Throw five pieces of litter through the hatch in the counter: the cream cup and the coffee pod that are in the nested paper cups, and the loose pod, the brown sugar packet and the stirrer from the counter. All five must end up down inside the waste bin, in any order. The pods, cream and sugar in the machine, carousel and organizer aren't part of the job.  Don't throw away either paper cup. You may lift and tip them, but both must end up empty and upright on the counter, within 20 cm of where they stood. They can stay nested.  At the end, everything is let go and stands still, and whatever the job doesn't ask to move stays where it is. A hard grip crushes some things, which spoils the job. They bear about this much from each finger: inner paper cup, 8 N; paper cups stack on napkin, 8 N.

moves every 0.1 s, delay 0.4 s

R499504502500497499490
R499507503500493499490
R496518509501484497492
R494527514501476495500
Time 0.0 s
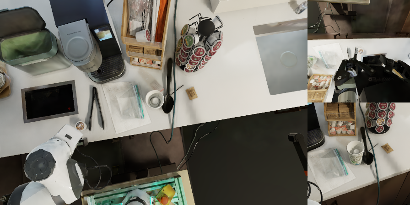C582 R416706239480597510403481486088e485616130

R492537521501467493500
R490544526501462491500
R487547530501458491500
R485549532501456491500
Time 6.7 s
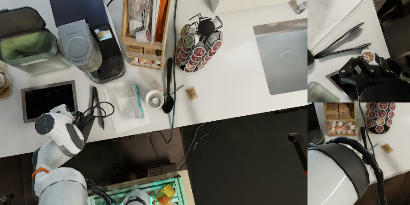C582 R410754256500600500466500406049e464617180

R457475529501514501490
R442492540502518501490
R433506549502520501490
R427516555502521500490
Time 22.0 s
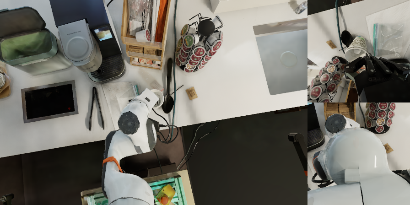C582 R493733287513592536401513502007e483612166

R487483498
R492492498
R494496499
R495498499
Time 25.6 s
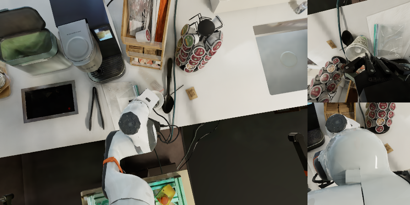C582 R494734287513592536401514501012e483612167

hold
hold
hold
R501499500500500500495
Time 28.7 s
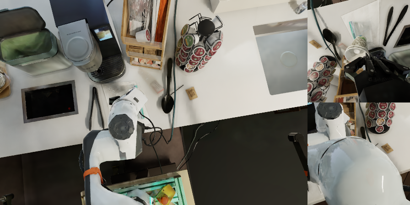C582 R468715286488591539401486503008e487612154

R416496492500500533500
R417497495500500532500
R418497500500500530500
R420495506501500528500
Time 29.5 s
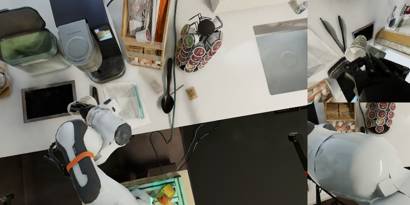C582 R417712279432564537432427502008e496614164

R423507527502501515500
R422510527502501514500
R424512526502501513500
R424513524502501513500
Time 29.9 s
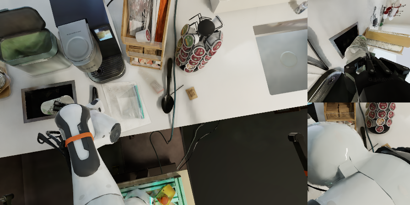C582 R395709281418544536454411503008e485614173

R439512520502501514500
R456510518501501516500
R477507515501501518500
R491502513500502520500
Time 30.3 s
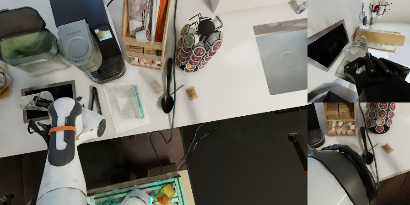C582 R373709286411528537470404502008e461616176

R498499511500502522500
R499497507501502522500
R500499503500501523500
R501500501500501522500
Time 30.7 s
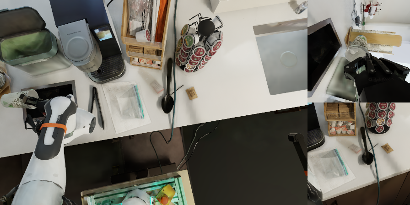C582 R360710288408513537486401501008e444623179

R501502501500501520500
R502502501500502518500
R502502502499502512500e494512515
R502502501499501508500e498507511
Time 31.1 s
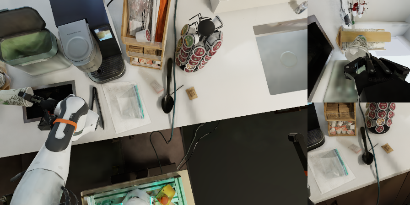C582 R359708290407492537508400501008e439628184

R502500502499501505500
R502499503500502503500
R500499502
hold
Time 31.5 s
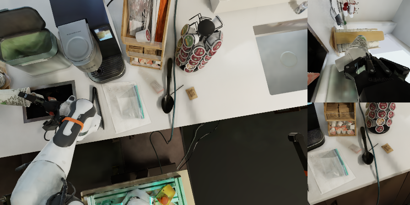C582 R359709290409479537523403500008e435632188

hold
hold
hold
hold
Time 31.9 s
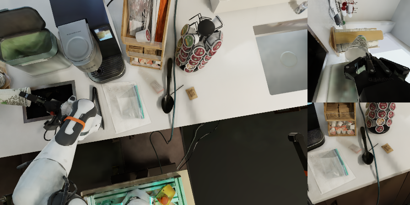C582 R359709290410477537525403501008e435632189

hold
hold
hold
hold
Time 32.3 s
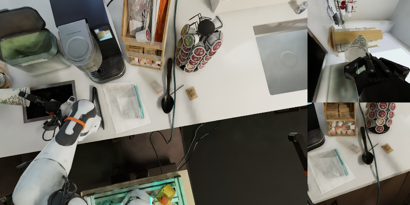C582 R359708291411476538526403500008e436632190

R507501498500499497500
R513502497500499494500
R532503492500499486500
R549504487499499478500
R568501480499500471500
R579496474499501467500
R584494469498501466500
R586494465498501466500
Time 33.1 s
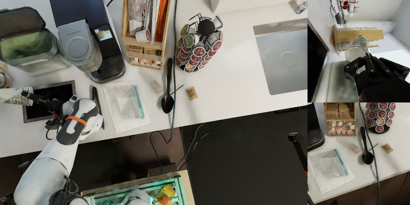C582 R363710291409481538520402499008e438631189

R585495465499500467500
R584497467500499467500
R584498472499499468500e596495456
R584499478499500468500e576500455
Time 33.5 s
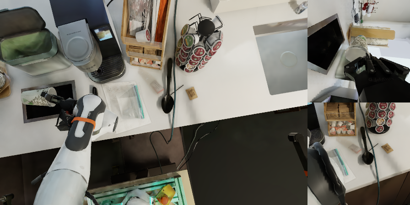C582 R384712290409514539485401500008e457619181

R585501485500500467500
R585503490500501466500
R585506493500502466500
R585507496500503465500
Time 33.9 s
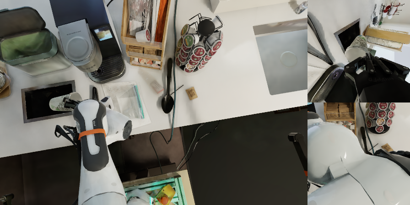C582 R409712283420546537450413501008e485613170

R585509499500503465500
R584510501501503465500
R583511502500503465500
R581512502500502465500
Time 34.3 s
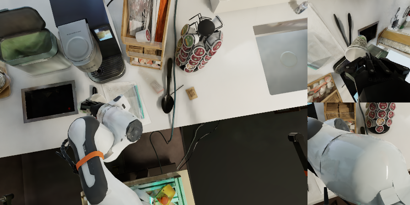C582 R433713281440571536424435500008e495613159

R580512504499502465500
R579513506499502465500
R570516506499502469500
R561517508500502473500
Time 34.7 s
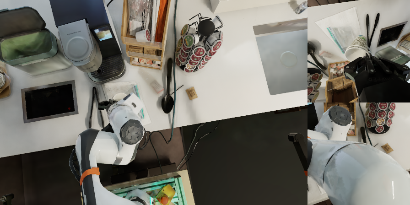C582 R458715281470588537405467500008e490613151

R542524508500501483500
R526529509501501490500
R514532509502501495500
R508532508502500498500
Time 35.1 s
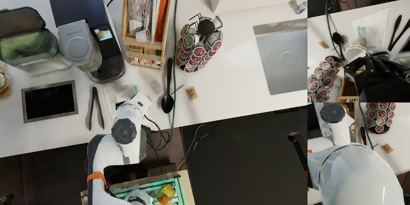C582 R481719281501593536400501501008e484612151

R503527507
R501520506
R501511505503500499500
R500504505503500499500
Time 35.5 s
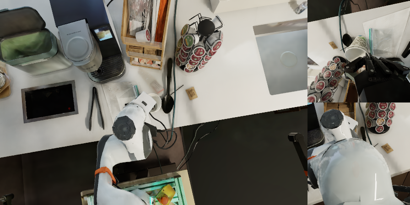C582 R490727281512593534401513502008e481612157

R500500504503500499500
R500499503503500500500
R500499503503501500511
R500499503503501500511
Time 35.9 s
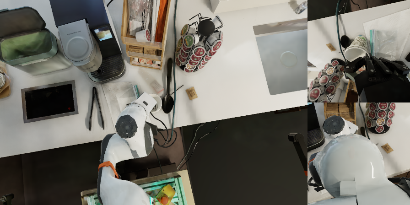C582 R491734282512593534401513501008e481612163

R500500503502500500510
hold
hold
hold
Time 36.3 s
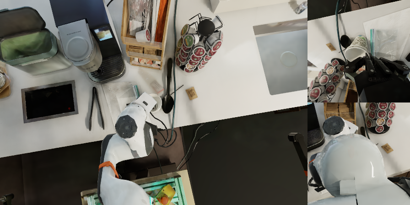C582 R491733283513593535401513502013e481612163

hold
hold
hold
hold
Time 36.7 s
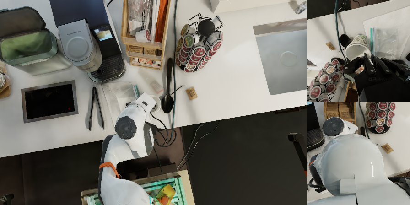C582 R490733283513592536401513502019e481612163

hold
hold
hold
hold
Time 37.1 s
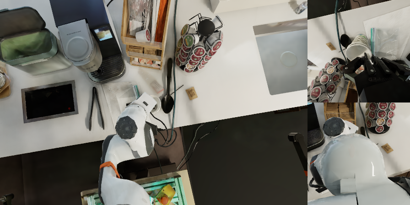C582 R491734283513592536401513502019e481612163

hold
R498492496
R497484493
R496466486
R495451479
R513454483496497500500
R531463489493494501500
R556480501488490502500
R572492513484488503500
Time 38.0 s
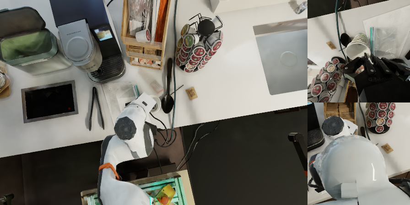C582 R490730283513592537401513502019e482612161

R579501523482486503500
R580507531481485503500
R576519536482484503539
R572528539483484503539
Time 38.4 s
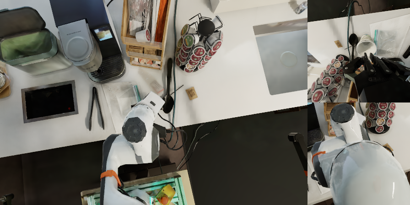C582 R501720280511594532401513496019e484612153

R568541540484485502537
R566550540484486502528
R558555536486488502519
R550557533488490503511
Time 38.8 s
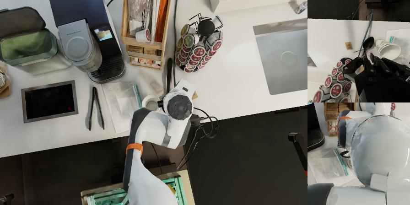C582 R526722283505598519402508481025e487613167

R531549526492493503500
R514539520495495504500
R501522516498497504500e510519522
R494508513499498505500e509509510
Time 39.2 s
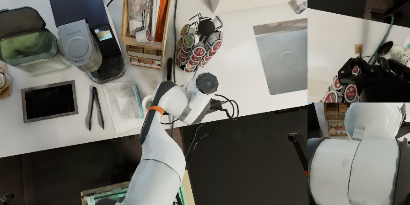C582 R546735290504600505405505469056e487621192

R493499510501498505500
R495495507501499505500
R495495505500499504500
R494496504500499504500
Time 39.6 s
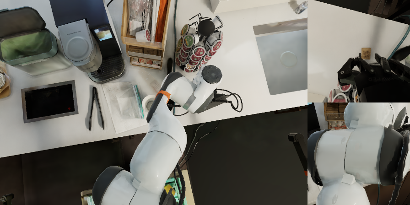C582 R553748294505600499406504465058e489630206

R494497504500499504500
R495498502500499503500
R496499501
R498500501
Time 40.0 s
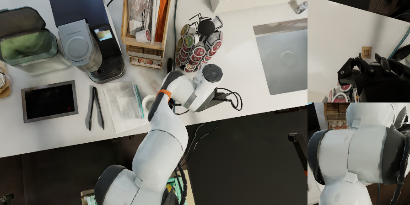C582 R553748295503600499406503465058e490631207

hold
hold
hold
hold
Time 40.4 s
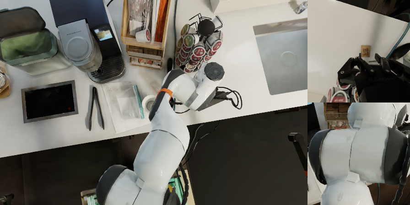C582 R552747296501600499407501464058e491631207

R502508500
R503516500
R503517500
R504521501
R504521502
R504520504
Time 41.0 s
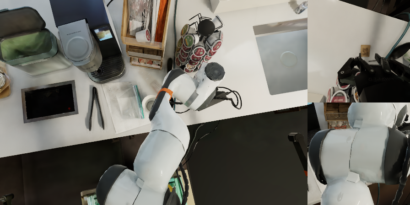C582 R552747296500600499407500464058e491631207

R505518504
R505517504502501498500
R505516504502501498500
R505516504502500498500
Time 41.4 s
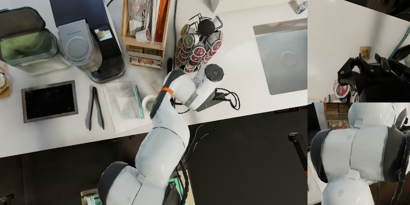C582 R552752295499600498407498464058e491633209

R504516504502500498500
R504514504502500498500
R504512504502500498500
R505509504502500498500
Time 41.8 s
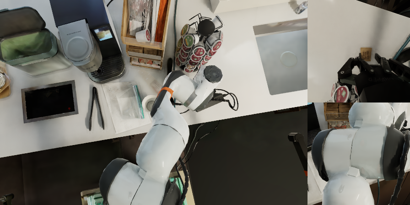C582 R552756295498600498407498464058e492635210

R505508504502500498500
R505508503502500498500
R504509503502500497500
R504509503502500497460
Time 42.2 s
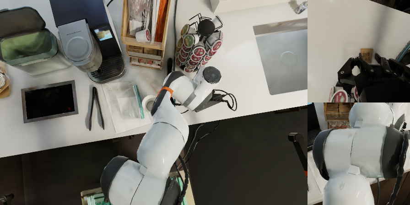C582 R552759295498600498407498464058e492636212

R504509503502500498460
R503510501501500498460
R501511500500500498460
R500511499500500499460
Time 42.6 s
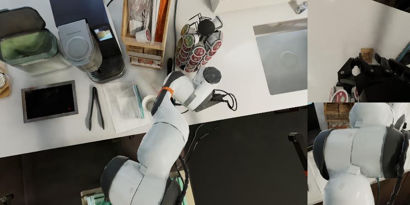C582 R552759295498600498407498464057e492636212

R500511499500500499460
R499511499500500499460
R499511499500500499460
R499511499
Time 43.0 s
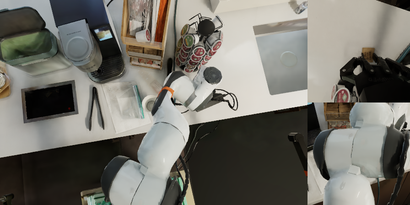C582 R553759296499600500407499464040e492636212

R500511499
R500511499
R500511499
R500511499
R500511499
R500511498
R500511499
R500500500500500500490
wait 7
R500492500
R499483499
R498462499
R497440497
R489425494
R481418489500502499490
R462425484501504498490
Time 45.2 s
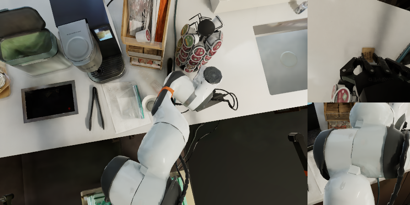C582 R553758297499600500407499464040e492635211

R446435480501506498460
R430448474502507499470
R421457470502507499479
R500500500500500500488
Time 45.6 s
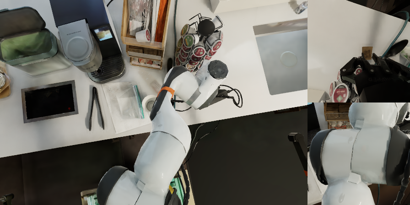C582 R550740298498600502407498464035e491629204

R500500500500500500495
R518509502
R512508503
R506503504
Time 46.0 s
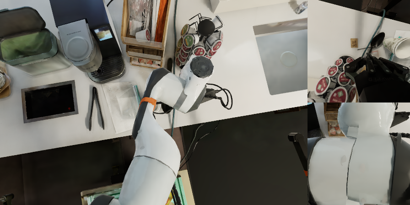C582 R532724297498600505405499467002e486621192

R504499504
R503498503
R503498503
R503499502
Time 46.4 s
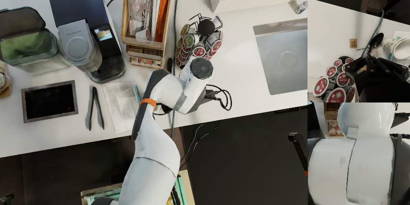C582 R533726297497600504406499467000e486621192

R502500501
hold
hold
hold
